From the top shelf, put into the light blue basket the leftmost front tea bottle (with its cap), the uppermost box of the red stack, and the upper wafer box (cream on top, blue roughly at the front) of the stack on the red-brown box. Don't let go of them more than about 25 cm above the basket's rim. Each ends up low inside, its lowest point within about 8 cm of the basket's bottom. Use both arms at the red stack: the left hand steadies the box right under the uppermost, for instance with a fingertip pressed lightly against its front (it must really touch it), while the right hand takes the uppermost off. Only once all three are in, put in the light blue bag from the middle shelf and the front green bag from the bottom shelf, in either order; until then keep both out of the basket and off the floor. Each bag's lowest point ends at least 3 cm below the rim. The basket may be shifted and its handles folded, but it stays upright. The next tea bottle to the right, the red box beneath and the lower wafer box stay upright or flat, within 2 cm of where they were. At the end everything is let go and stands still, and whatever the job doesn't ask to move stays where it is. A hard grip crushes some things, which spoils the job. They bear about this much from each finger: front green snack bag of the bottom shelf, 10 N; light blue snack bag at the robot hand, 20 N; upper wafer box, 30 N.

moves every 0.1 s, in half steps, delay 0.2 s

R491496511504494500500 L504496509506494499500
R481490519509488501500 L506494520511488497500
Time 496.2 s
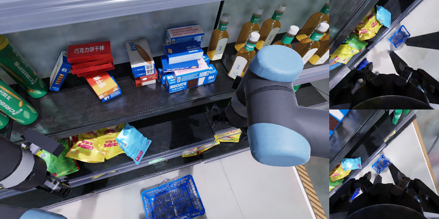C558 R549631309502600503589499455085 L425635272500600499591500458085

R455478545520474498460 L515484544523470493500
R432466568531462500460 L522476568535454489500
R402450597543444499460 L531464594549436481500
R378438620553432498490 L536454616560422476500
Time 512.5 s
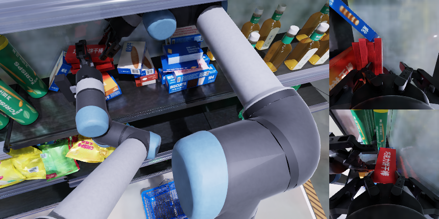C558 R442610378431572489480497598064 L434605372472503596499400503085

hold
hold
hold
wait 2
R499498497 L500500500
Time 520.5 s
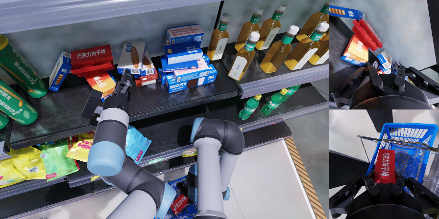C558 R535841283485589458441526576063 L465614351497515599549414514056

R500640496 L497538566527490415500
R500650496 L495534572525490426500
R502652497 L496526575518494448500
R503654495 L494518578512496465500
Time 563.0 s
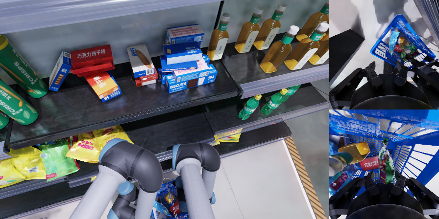C558 R539874289517596480588494548067 L476822268538589473555502584068

hold
R500488500
R500478500
R503456499
R503438502
R503408502
R506384501
R507356500
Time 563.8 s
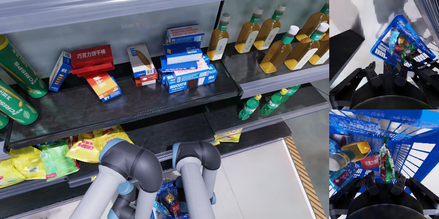C558 R540867288517596480588494548067 L476822268538589473555502584068

R507334500
R510316499
R510304499
R510310499
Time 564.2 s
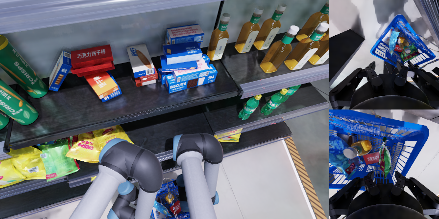C558 R540851288517596480588494548067 L476822268538589473555502584068

R508320498
R508354498
R506384499
R504424500
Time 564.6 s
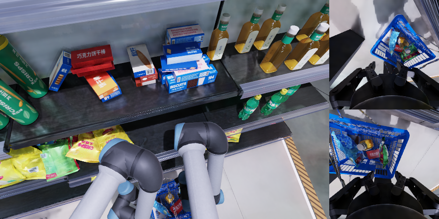C558 R541829287517596480588494548067 L476822268538589473555502584068

R503452502
R502474504
R502486504
R501492506
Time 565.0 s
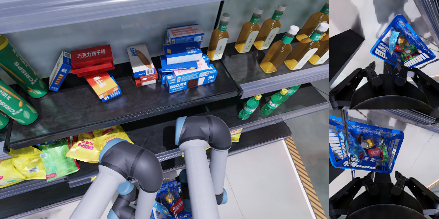C558 R542821287517596480588494548067 L476822268538589473555502584068

R501494506
R501496506
R501498503
hold
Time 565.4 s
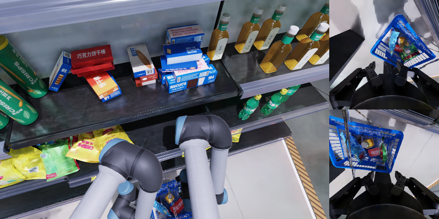C558 R542820287517596480588494548067 L476822268538589473555502584068

hold
hold
hold
hold
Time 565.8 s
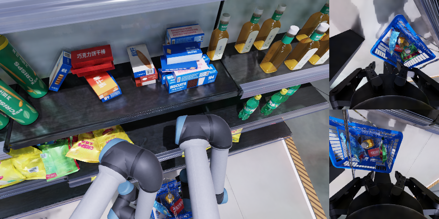C558 R542820287517596480588494548067 L476822268538589473555502584068

hold
hold
hold
hold
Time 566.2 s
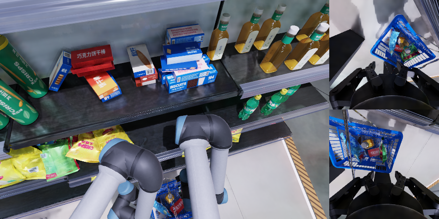C558 R542820287517596480588494548067 L476822268538589473555502584068

hold
hold
hold
hold
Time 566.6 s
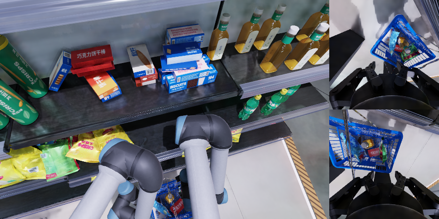C558 R542820287517596480588494548067 L476822268538589473555502584068

done
